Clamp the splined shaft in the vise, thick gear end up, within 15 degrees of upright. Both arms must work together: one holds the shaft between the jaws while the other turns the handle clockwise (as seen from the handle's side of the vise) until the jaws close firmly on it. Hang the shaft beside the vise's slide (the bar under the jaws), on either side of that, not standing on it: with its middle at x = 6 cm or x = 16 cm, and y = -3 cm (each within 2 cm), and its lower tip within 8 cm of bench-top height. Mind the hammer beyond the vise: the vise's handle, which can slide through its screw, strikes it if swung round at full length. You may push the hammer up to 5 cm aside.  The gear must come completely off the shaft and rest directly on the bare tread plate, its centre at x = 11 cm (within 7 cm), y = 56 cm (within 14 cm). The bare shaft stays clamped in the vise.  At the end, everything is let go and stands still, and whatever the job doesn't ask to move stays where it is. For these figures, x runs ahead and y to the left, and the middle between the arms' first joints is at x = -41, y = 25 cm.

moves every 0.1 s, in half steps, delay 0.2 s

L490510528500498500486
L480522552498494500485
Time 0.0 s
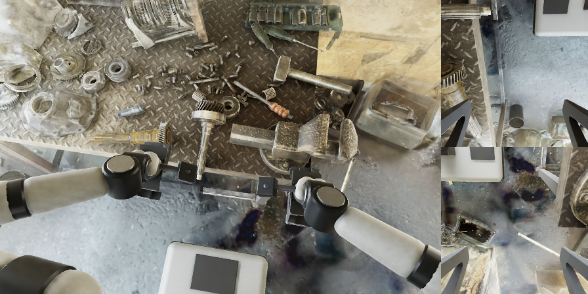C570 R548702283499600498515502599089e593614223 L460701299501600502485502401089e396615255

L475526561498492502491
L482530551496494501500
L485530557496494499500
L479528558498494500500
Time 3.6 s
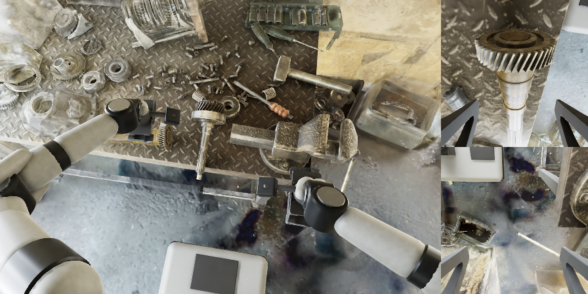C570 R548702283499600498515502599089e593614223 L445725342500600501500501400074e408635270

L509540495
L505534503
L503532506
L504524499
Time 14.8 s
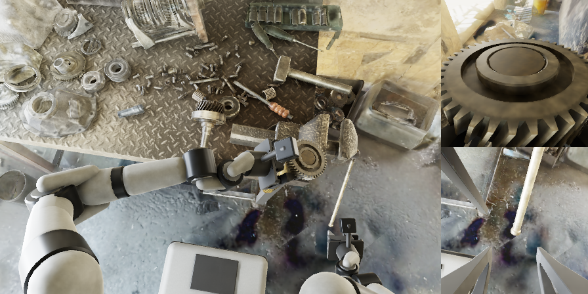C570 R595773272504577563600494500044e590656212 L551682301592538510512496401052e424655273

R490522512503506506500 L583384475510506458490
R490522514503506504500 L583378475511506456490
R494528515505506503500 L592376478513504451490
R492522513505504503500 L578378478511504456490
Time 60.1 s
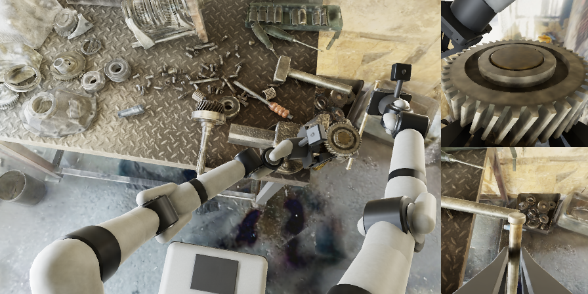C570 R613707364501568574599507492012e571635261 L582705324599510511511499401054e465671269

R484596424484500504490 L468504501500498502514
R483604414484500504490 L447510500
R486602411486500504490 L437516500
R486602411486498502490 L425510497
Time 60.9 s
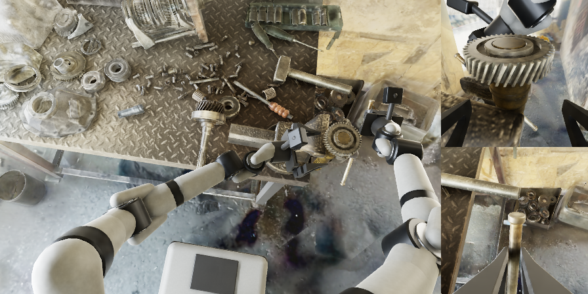C570 R610718352502567574599506492012e579636251 L567703321599510511511498401088e448673269

R488572449483498505490 L465494495501496506500
R488572449483498505490 L468498501501496506500
R488572449483498505490 L472498500501496506500
R490572449483500505490 L478498499
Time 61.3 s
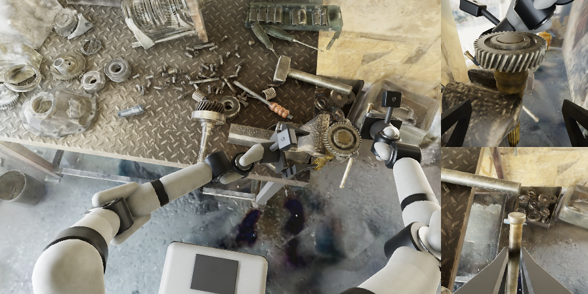C570 R610719351502567574599506492012e580636250 L560701319598513513513499401088e440671269

R490570449483500505490 L482500499
R488570449483498505490 L482502501
R488570449483498505490 L482502501499498504500
R488570449483500505490 L484500500
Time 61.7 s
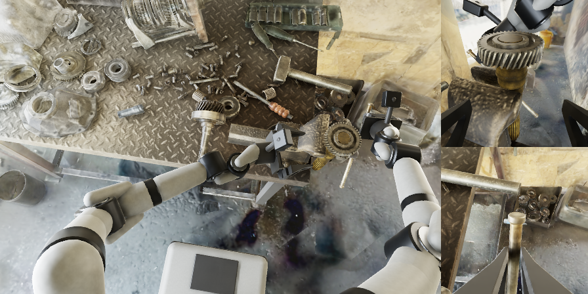C570 R610719351502567574599506492012e580636250 L558700319598514513514499401088e437670269

R488570449483500505490 L486498500
R490570449483498505490 L488500502
R490570449484498504490 L490504502
R488570451484498504490 L492504503
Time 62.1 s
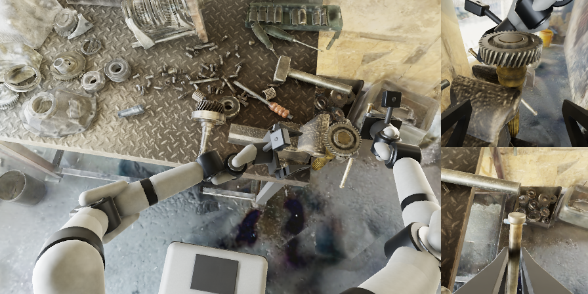C570 R610719351502567574599506492012e580636250 L556700318598515513514498401088e435669269

R488570449483500505490 L494504503
R488572449483500505490 L494504503
R488572449483498505490 L494504503
R490570449483498505490 L496502503
R488570449483498505490
R490570449483500505490
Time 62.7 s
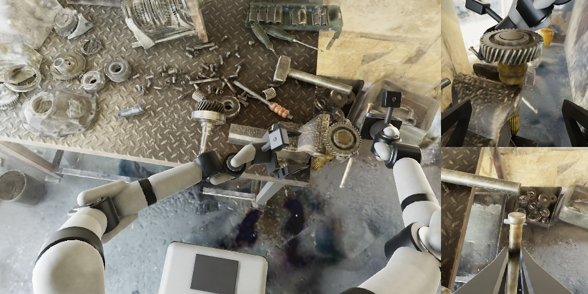C570 R610719351502567574599506492012e580636250 L555700319598516514514498401088e434669269

R490570449483500505490
R488570449483498505490
R488570451483498505490
R488570451483498505490
R500500500500500500490
hold
R496518488
R491546471488498502490
R490564461484498502490
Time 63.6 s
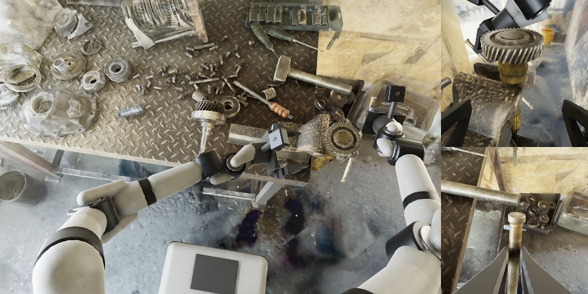C570 R611711356503562578599506492012e580635250 L555700319598516514514498401088e434669269

R490566459484498502490
R490566459484498502490
R490566459484498502507 L474488492499496504500
R490566459484498502500 L447476486499494508500
R490568459484498502500 L431470484500494512500
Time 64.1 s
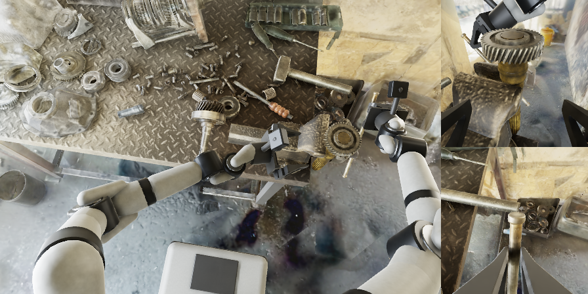C570 R611711356503562578599506492012e580634250 L554699318597517515515498401088e431667268

R490566459484498502500 L426478491498492514500
R490566459484498502500 L427476485498492514500
R490566459484498502500 L429474485498492512500
R490566459484498502500 L452484493499494508500
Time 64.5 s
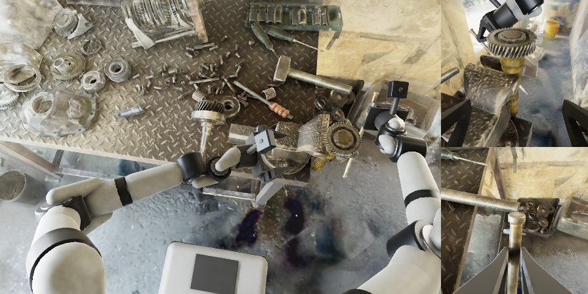C570 R611711356503562578600506492012e580634250 L541693314595525519520498402088e420660268

R490566459484498504500 L450488494500494510500
R490566459484498502500 L441486485498494510500
R490566459484498504500 L428478481498492512500
R490566459484498504500 L449490498500494510500
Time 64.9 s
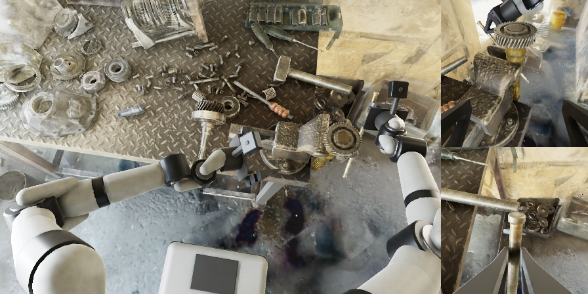C570 R611711356503562578600506492012e580634250 L531689310593531522524497403088e410652266

R490566459484498502500 L450492492498496510500
R490568459484498502500 L441488487498494510500
R490566459484498502500 L425484483498492512500
R490566459484498504500 L448494494497494509500
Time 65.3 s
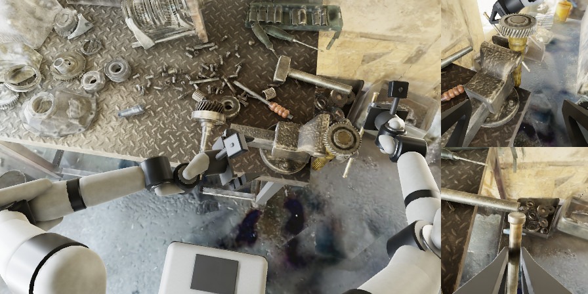C570 R611711356503562578600506492012e580634250 L520686308589537525528498404088e402642262

R490566459484500504500 L448494494497494509500
R490566459484498504500 L441490487498492510500
R490568459484498504500 L423488486498490512500e472410462
R490568459484498504500 L448494494497494509500e486432476
